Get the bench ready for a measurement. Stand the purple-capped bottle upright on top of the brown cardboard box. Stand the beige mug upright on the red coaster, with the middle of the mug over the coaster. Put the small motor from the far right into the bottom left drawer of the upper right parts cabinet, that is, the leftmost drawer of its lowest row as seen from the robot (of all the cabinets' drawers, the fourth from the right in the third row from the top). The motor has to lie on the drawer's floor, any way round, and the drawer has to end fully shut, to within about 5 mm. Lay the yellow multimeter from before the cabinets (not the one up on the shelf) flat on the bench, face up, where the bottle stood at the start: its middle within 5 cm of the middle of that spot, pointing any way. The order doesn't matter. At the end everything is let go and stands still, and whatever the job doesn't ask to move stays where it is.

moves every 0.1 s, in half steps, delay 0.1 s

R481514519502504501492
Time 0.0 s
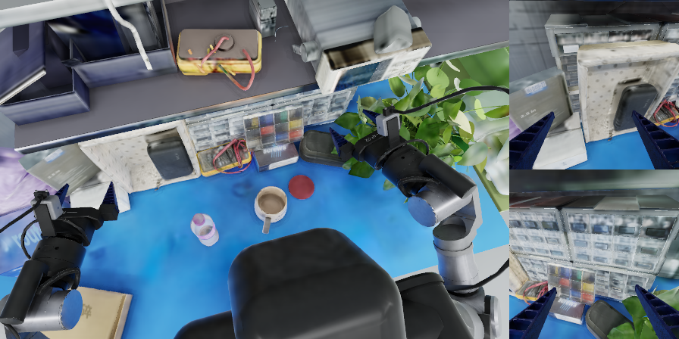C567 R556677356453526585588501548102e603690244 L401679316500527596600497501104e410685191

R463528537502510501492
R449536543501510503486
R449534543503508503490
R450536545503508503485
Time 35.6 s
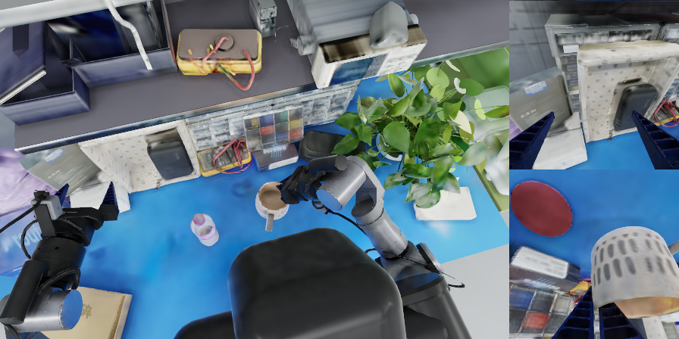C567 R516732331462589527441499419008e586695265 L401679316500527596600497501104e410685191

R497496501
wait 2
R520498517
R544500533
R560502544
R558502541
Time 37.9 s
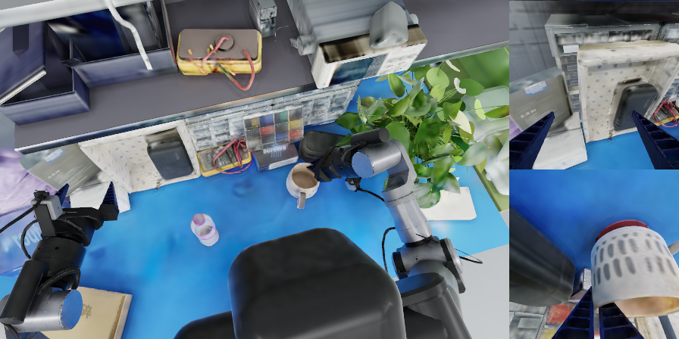C567 R541741350462588527441499419008e594690268 L401679316500527596600497501104e410685191

R503508499
R503504499
hold
hold
R502502501500500500526
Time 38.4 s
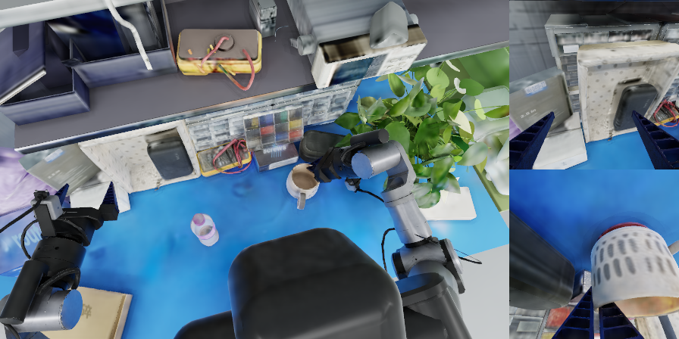C567 R542742350462588527441499419010e593690268 L401679316500527596600497501104e410685191

R502502501500500500526
R503502499500502500519
hold
hold
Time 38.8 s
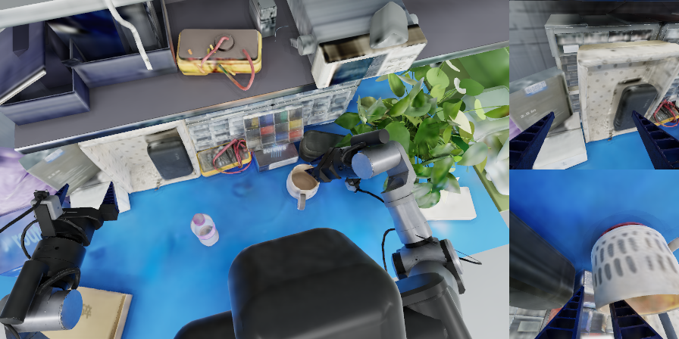C567 R542742350462588527441499419032e594690268 L401679316500527596600497501104e410685191

hold
hold
R514464490
R530428478
R547414477
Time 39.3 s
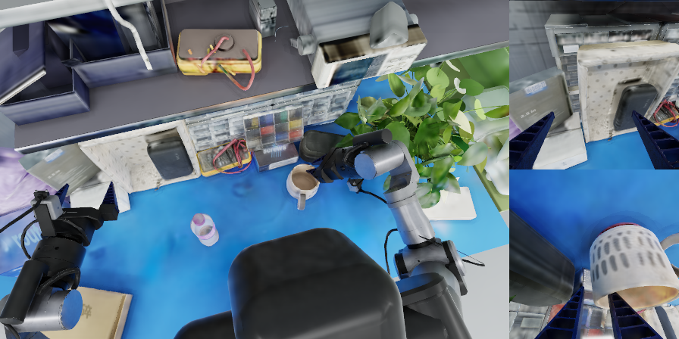C567 R546733347461588527441499420032e598688266 L401679316500527596600497501104e410685191

R554420475
R562426477
R565428479
R542458488
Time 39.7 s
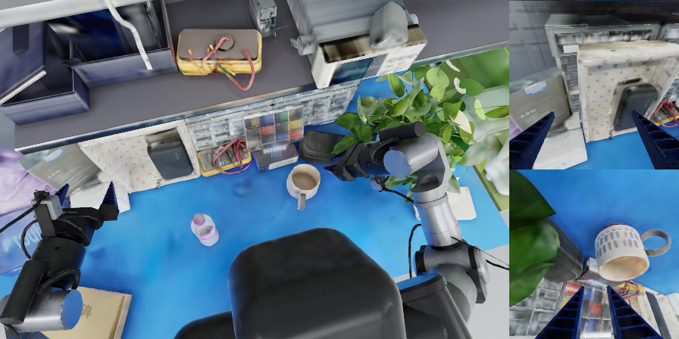C567 R557719343462588528440499420032e604684265 L401679316500527596600497501104e410685191

R516486497
hold
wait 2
L523516486495512503500
L546530475490524505500
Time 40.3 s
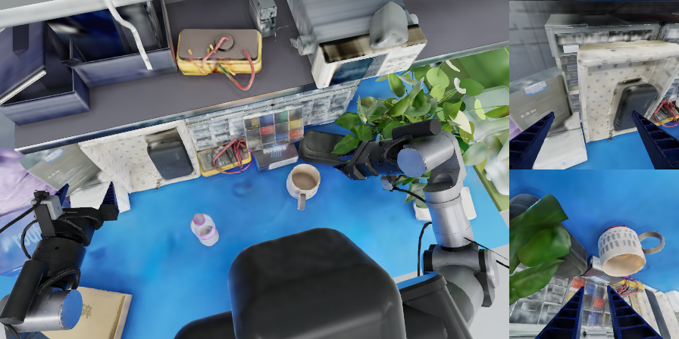C567 R558718342462588528440499420032e606682264 L405681315506529595600498494104e410683188

L550538467487526507500
L550538467487526507500
L554538469487526507500
L554538469487526507500
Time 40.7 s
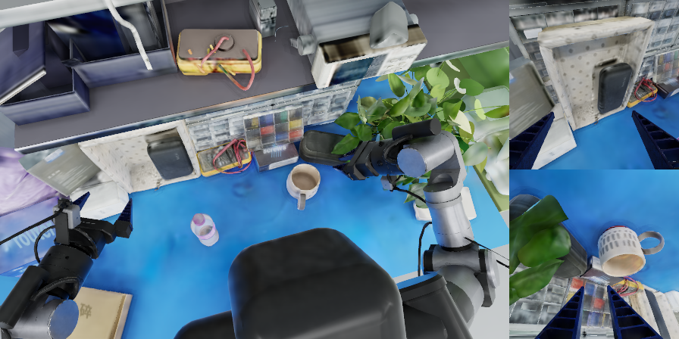C567 R558718342462588528441499420032e606682264 L415688309522538590597502475104e407678184

L556540467487528507500
L554540467487528507500
L553540466486528506500
L553540466486528506500
